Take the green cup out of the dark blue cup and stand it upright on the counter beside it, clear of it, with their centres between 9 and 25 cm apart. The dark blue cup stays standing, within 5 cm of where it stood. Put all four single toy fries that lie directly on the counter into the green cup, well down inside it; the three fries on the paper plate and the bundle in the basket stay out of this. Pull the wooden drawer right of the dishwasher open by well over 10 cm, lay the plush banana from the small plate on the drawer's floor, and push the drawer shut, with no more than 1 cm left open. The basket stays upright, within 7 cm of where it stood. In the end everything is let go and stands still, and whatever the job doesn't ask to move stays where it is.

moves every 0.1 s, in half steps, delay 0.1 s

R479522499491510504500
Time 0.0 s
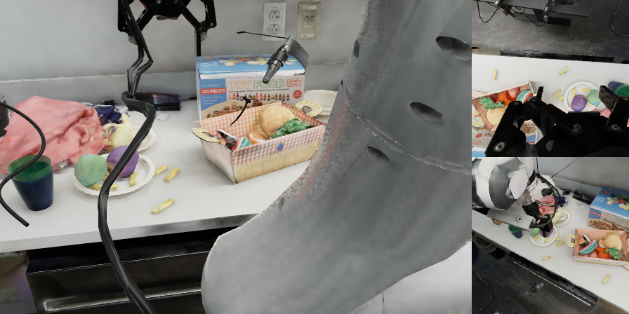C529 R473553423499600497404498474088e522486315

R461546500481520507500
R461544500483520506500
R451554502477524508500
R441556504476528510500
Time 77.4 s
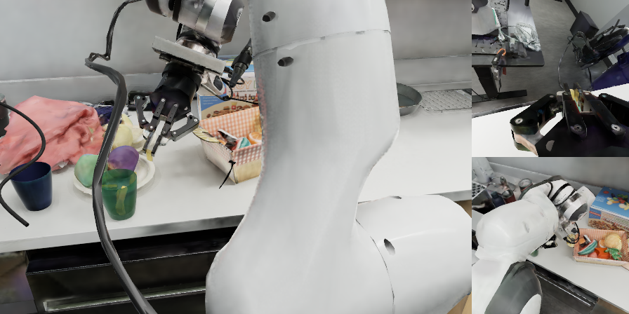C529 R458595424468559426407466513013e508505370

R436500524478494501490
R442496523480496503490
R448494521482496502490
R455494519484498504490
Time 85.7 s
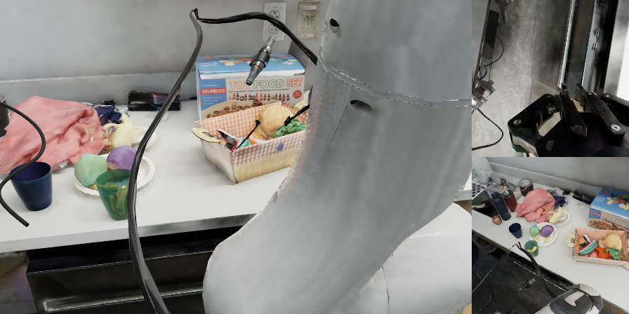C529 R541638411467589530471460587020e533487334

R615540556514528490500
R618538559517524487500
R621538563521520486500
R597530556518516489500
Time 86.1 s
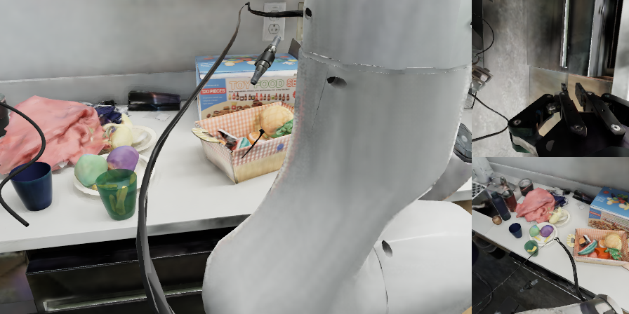C529 R554643413476588540480455587020e531489344

R601526559520514489500
R605524564522516488500
R616522570525518485500
R600520562520514489500
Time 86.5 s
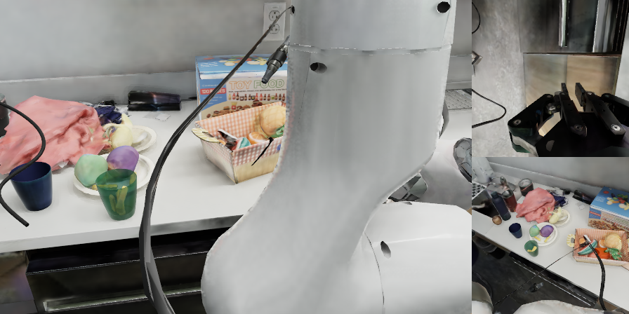C529 R565647416484586548483450585020e531492352

R604520563521514486505
R609518565523516484505
R616518570527516483500
R604516563521514484500
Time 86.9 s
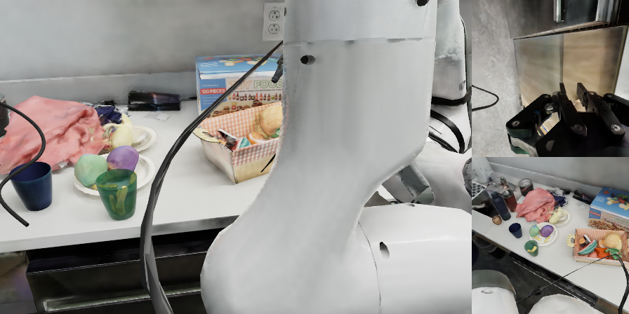C529 R576649420492582556486443581025e532496359

R599516558519512485500
R590514556519512487500
R582510556519510487500
R577510551518510489500
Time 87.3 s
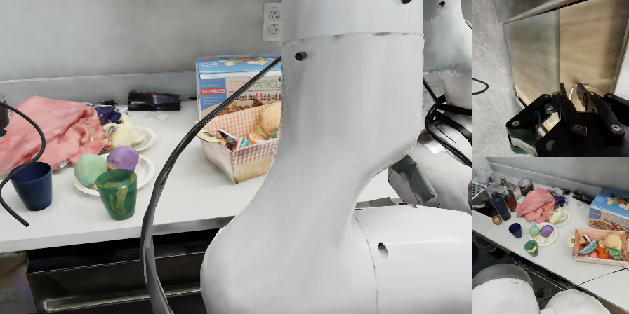C529 R586650424500578563487438577025e533500366

R572508548514508490500
R567506545514506490500
R563504544512506491500
R558502543512506491500
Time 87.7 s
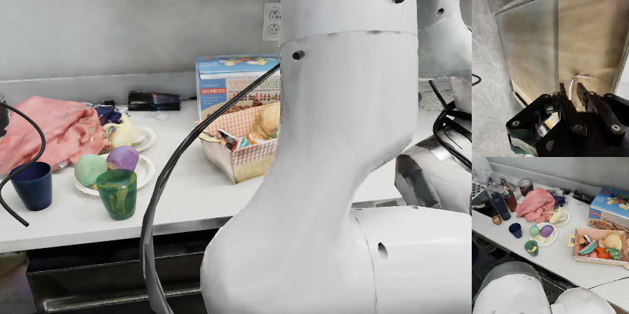C529 R590651425504576565488436576025e533502369

R556502544513506493500
R556502544515504492500
R551502541513504493500
R549502537511504493500
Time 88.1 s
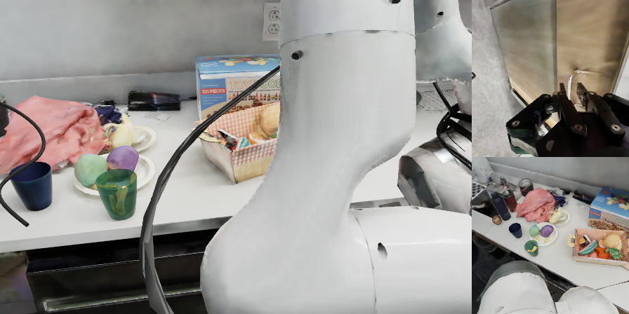C529 R593652427506575566488435575025e534503370

R542500535509502494500
R538498536509502494500
R538498536509502496500
R537498534509502496500
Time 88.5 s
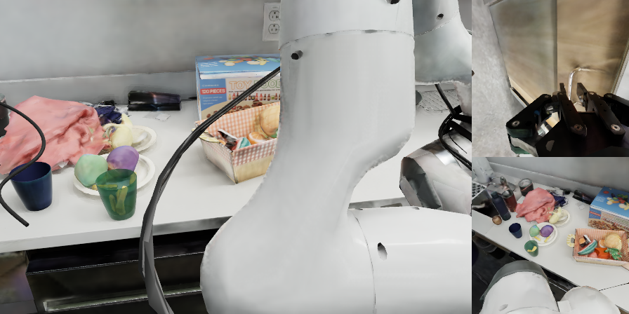C529 R594652427507574567488434574025e534504371

R532502529507502496500
R523504517
R511506510
R501504504
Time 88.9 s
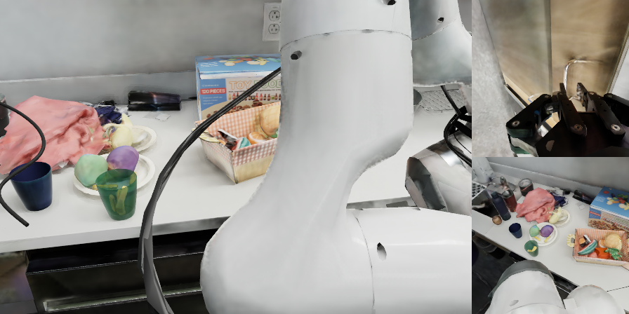C529 R599652431509572569487432572025e535506374

hold
R494496500
R494494500
R494494500
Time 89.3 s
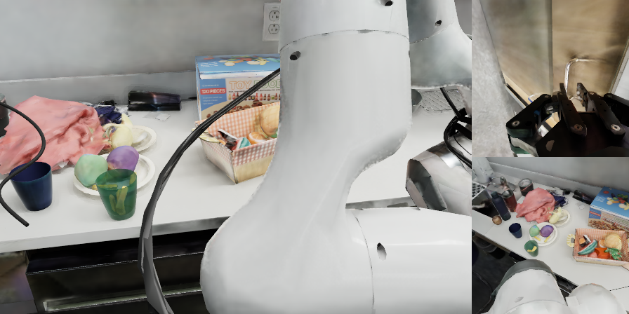C529 R599653431509572569487432572025e535507375

R494494500
R494494500
R494494500
R496494499
R498494499
R497496497
R497498495
R499498494
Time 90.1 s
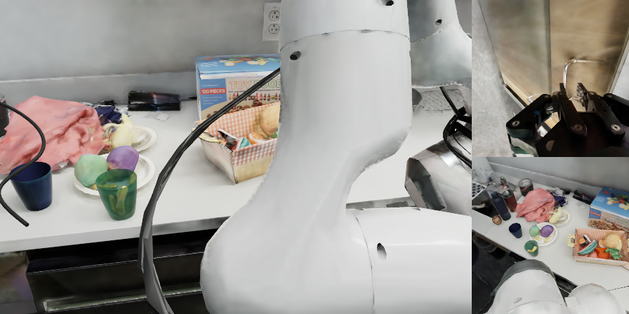C529 R599652432509571570487432572025e535507374

R499500496
hold
hold
hold
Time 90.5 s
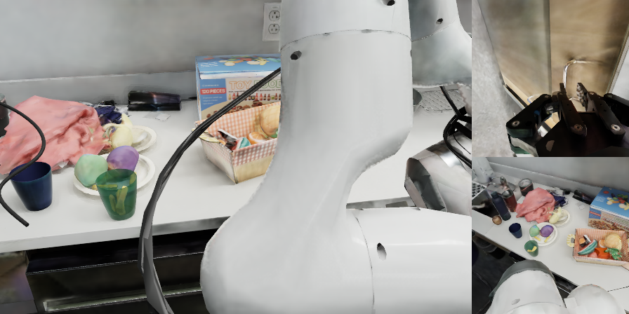C529 R598652431509571570488431572025e535507374

R503518512
R504534526496500499500
R506552542
R514568554493500498500
R516570548491500498500
R518568539491500498500
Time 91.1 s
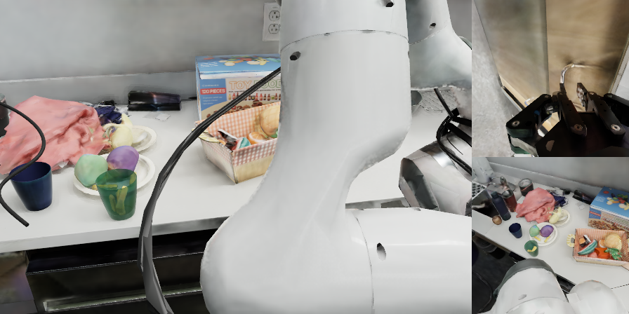C529 R597654436509571570487431571025e534509377

R519556526493502498500
R519542518
R516532513496504499493
R513526511496502501493
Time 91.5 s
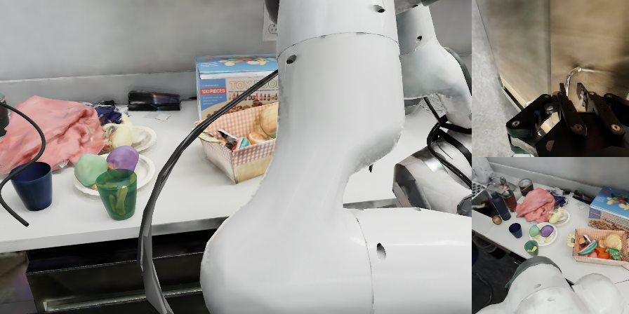C529 R598660439509572568486433573024e534514382

R511522510498502500477
R511522510498502500482
R511520510498502500485
R510516514500502500492
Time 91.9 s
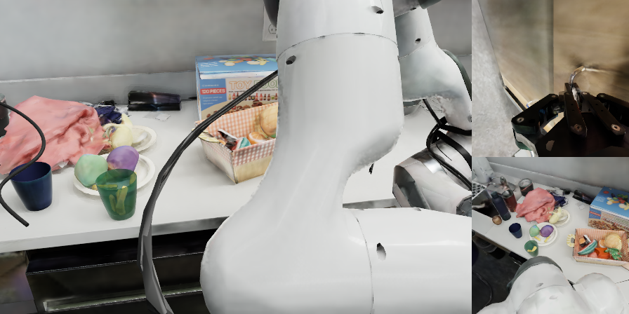C529 R598661439509573568486434573008e534515382

R510516514500502500492
R509516512500502500492
R509516510
R510516508
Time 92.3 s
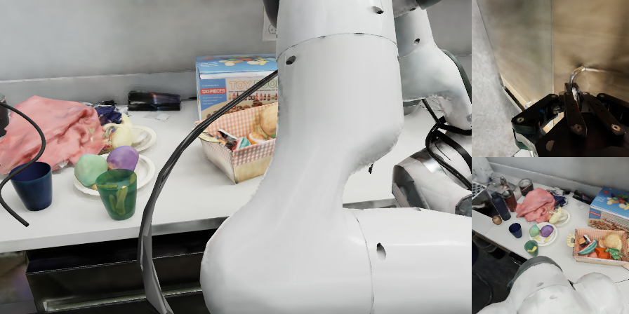C529 R598661440509573568486433573008e534515383

R511516503
R512516499
R513518486496502501492
R516522473494502500492
R519522452483502498492
R523524428470502495492
R527526402459502494492
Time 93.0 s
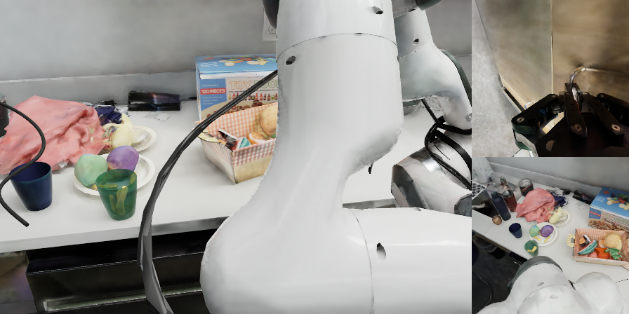C529 R598661440509573568486433573008e533515383

R532526379450502490492
R535524359450502490492
R538524346452502489492
R534520364463504491492
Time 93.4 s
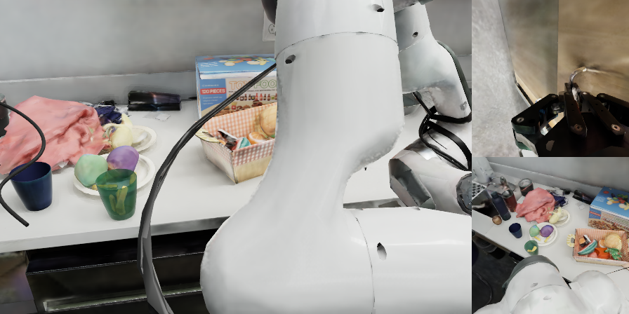C529 R599661434510582557485445582008e533513381

R531518383471504493492
R526518407478504495516
R523518426482502494516
R519518437484502496515
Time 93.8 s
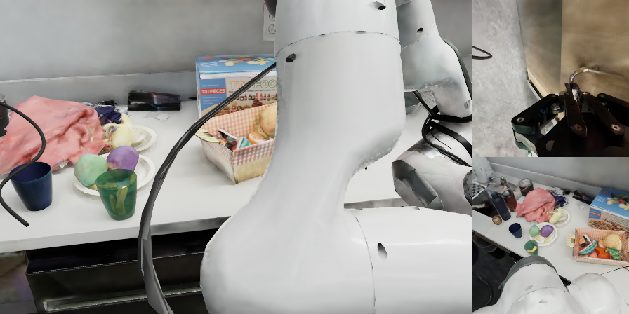C529 R602661424512586550485452587013e533511379

R511514452487500497507
R506512459489498499500
R506512459489498499500
R504512460491500498500
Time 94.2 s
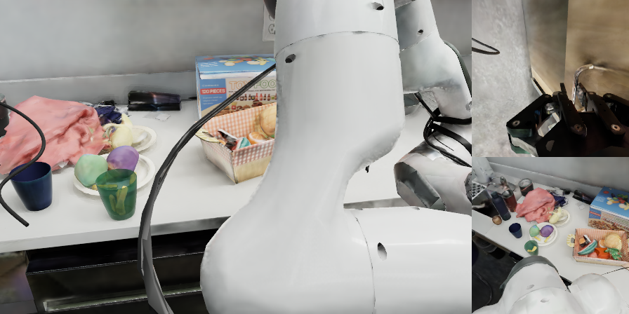C529 R603662422513587548484454588024e533512380

R503510462491500498500
R502510467492500500500
R498510476494500500500
R496508484
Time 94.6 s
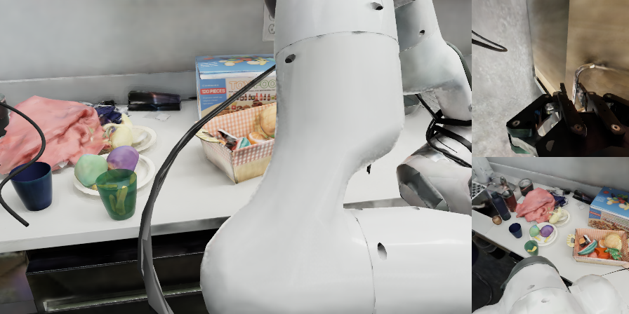C529 R604662419514588546485457589024e533512380

R489480480
R483452473
R460448456492498502495
R438446443487498505495
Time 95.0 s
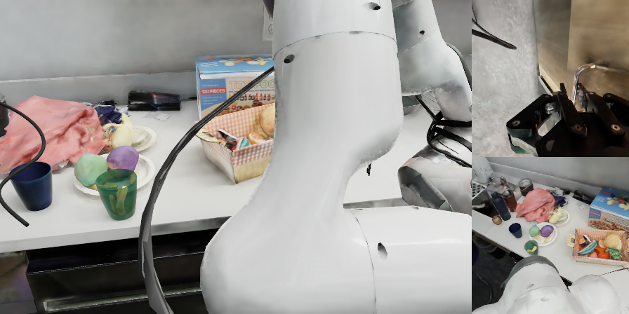C529 R605661414515590541484462591023e532511378

R435454456491498506500
R422460452490496509494
R415462457490496509494
R415460464488496509495
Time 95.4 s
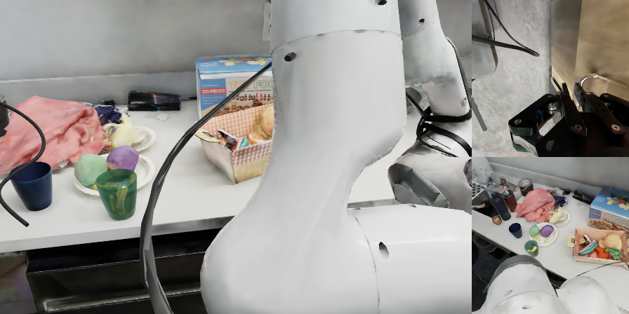C529 R600659403515594531484471594015e530506374

R409440490493494512494
R405420516498494517494
R418394560509494520491
R430374592520494524500
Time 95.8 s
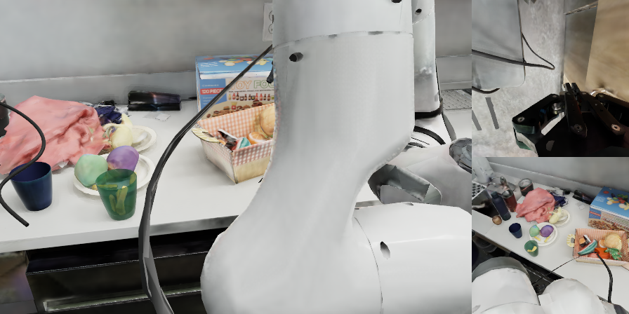C529 R591655397511597519483483597006e529500366

R445394584526498520495
R450394589528498522500
R452394588529498524500
R450416597515498517500
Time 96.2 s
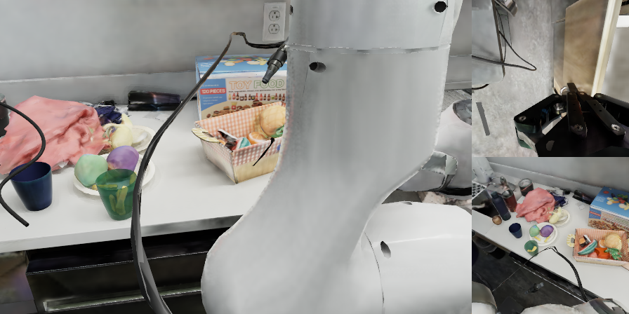C529 R588642408505597525482477596000e532492351

R444438597505500511500
R444460582498500507500
R451482568491502504499
R463492559490502500499
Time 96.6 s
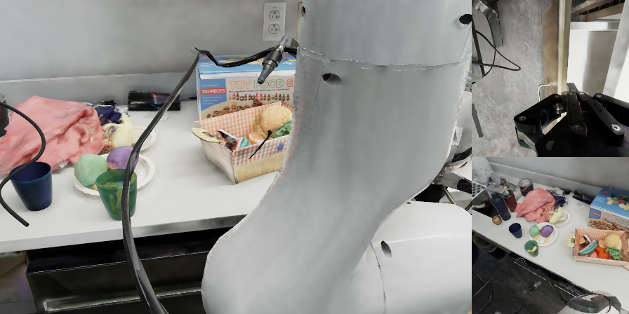C529 R583634420504597526482475595000e533489344

R475496549490502500499
R484500541490502500499
R488500534490502500499
R489500532490502502499
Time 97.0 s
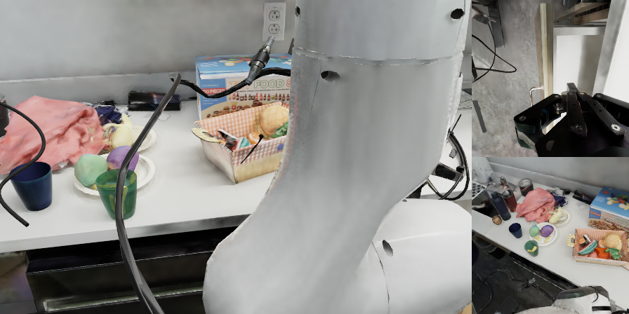C529 R580635426507597522482480596000e531490347

R487498530490502502499
R487498530490502502499
R486496528490502502499
R487496522493500504499
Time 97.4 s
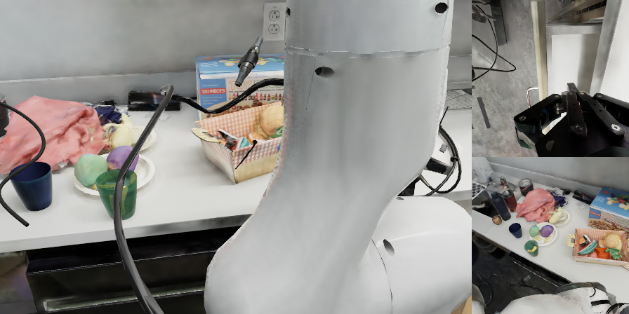C529 R580636429510598518482484597000e529491351

R489494515495500505499
R490492511498500507499
R490490509498500507499
R488490509498500509499
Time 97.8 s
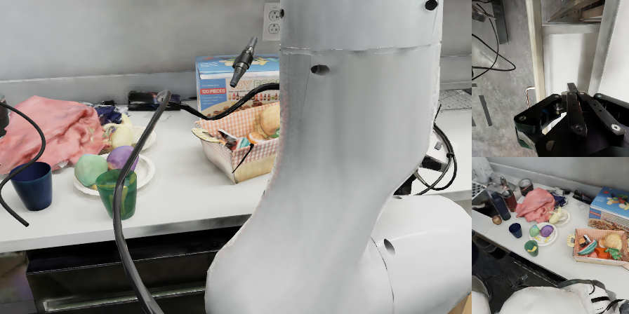C529 R580636430511598516482486597000e528492353

R488488509498500509499
R488490509498500507499
R491492506
R492494502
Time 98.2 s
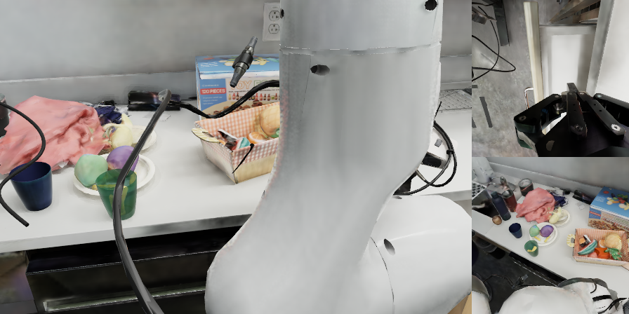C529 R579636431509598515482487598000e528492353

R492496500
R493496498
R493496498
R495498497
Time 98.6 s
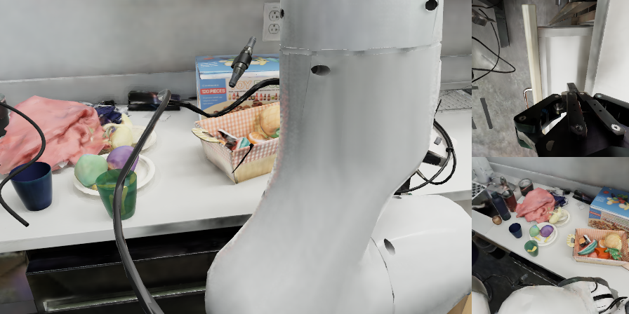C529 R579635431508599515482487598000e528492352

R497500497
R499500496
R499502494
R499502496
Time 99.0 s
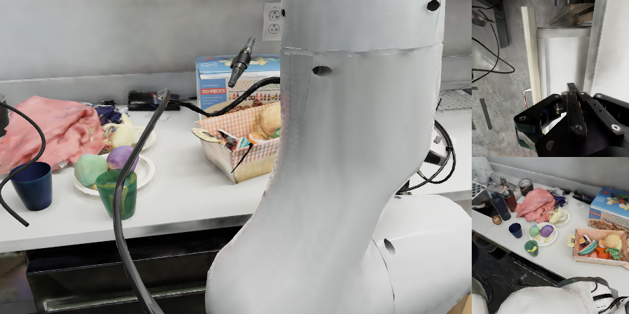C529 R578635432508599515482487598000e528492352

hold
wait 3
R504516491
R506532482
R508548473
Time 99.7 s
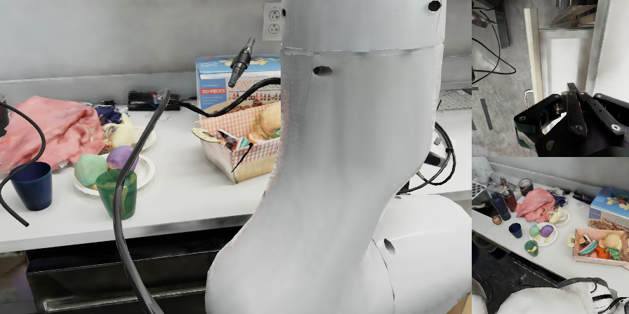C529 R578636430507599514483487598000e528492352

R515560469
R519556477
R519546487500498494499
R521534476500498494499
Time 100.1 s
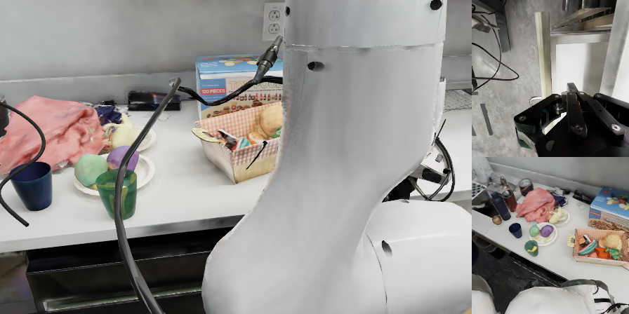C529 R577641426505599515484486598000e529493354

R523524461
R525516436497498495499
R527512425494498493499
R521508429493498496499
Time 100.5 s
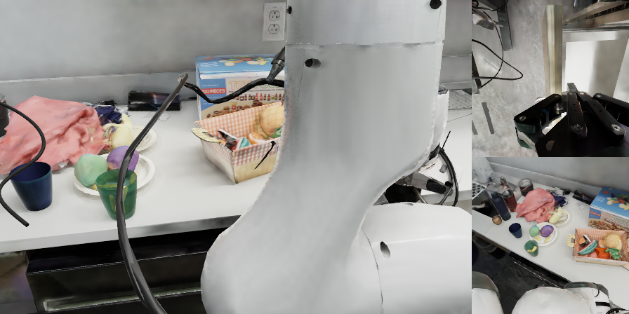C529 R579644422507599515483487598000e530494355

R520508425493500496499
R517506430493502496499
R513506437493502496499
R512506448493500496499
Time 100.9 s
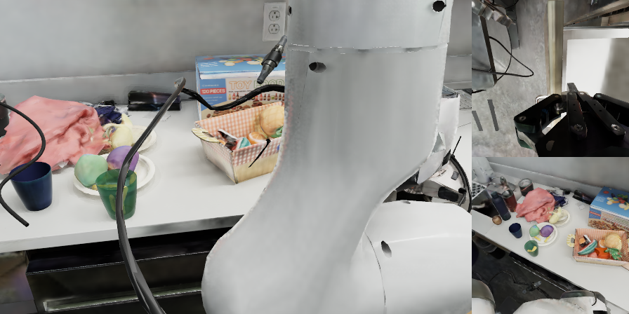C529 R581644414508599511482490598000e531492352

R510506456
R507504463
R508504465497502497499
R508504467
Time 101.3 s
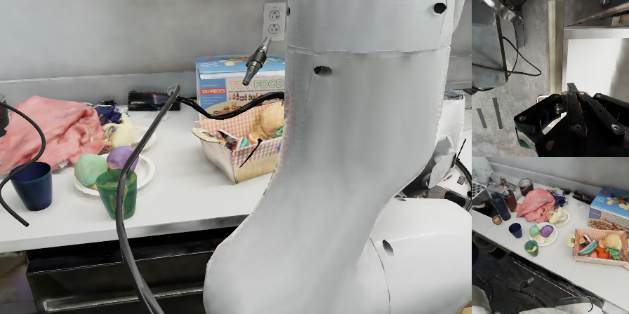C529 R582644409508599509482493598000e531491350

R508504467498502499499
R507504471
R507504478
R506504482
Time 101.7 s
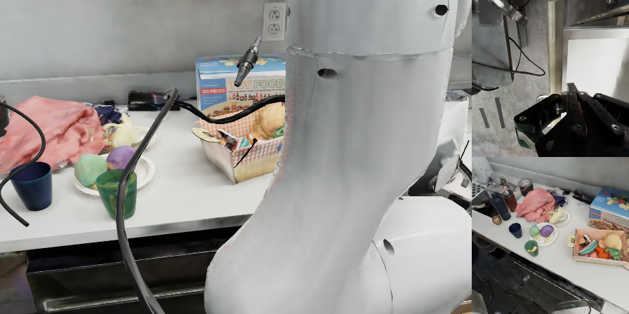C529 R582644406508599508482494598000e531491348

R505504486
R505504488
R505504488
R505504488
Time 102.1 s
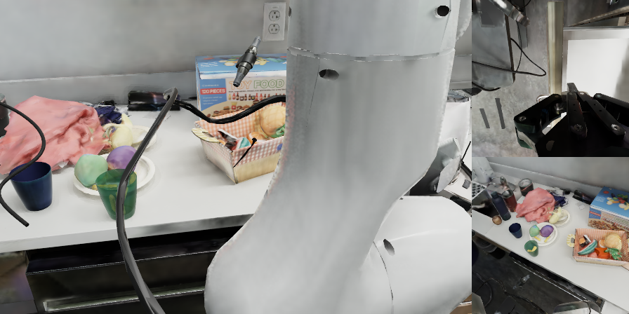C529 R582644406508599508483494598000e532491347

R504504491
R504504493
R503504497
R504502499
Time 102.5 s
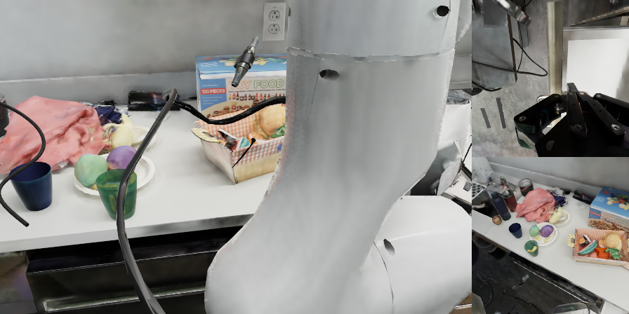C529 R582644404509599508483494598000e532490347

R504502501
R504502501
R504502501
R504502501
R504502501
R504500501
R504500501
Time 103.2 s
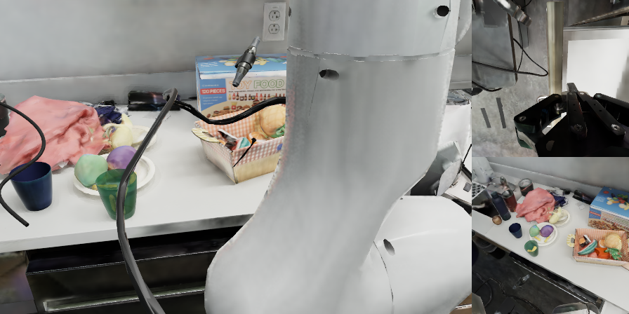C529 R582644404509599508483494598000e532491347

R504500501
R481496521500496508499
R459490541500492518499
R452488549501490522499
R440476565503486528499
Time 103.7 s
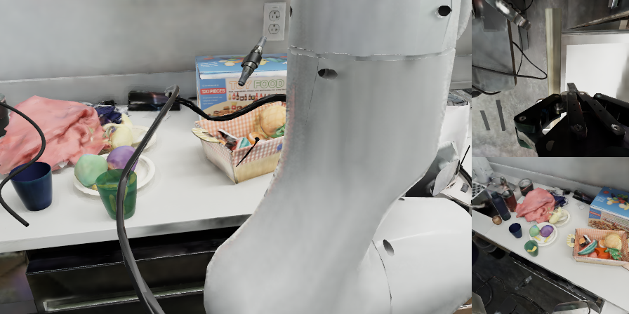C529 R580645405506600507482494598000e532491348

R431466571506484533499
R427462570506484533499
R408442568507478519514
R390422565507474504500
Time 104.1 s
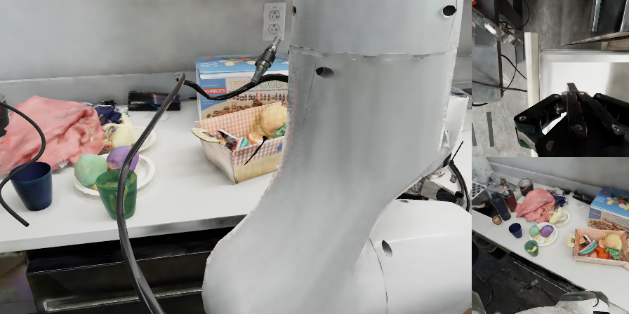C529 R571643413493599507477491597003e532490346

R370404557509470494505
R386418539508480498500
R381412528510480498494
R383408519509478494500
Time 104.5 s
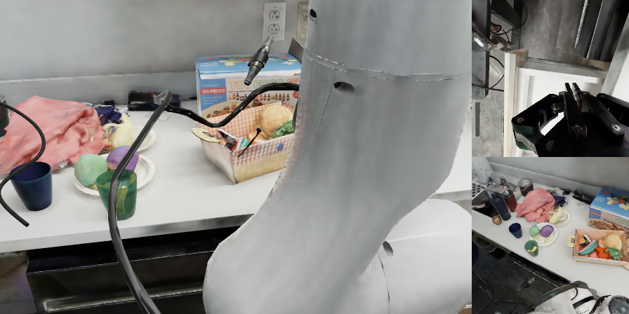C529 R558635421497600508464491593008e532488339

R373398521507474488500
R367390521506474484508
R371388520506474482508
R377388520505474480511
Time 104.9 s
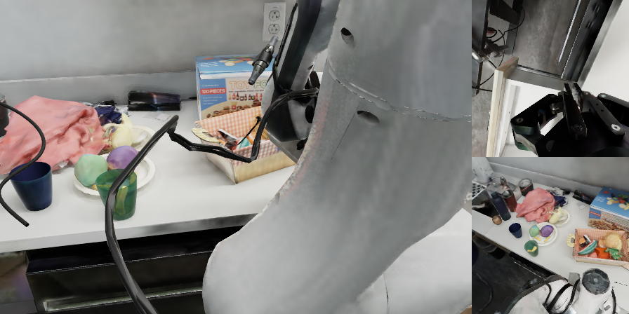C529 R540624425502599511451491587014e533486328

R384390523507474478500
R399400525505476478508
R410412527505478478500
R419422529503480479500
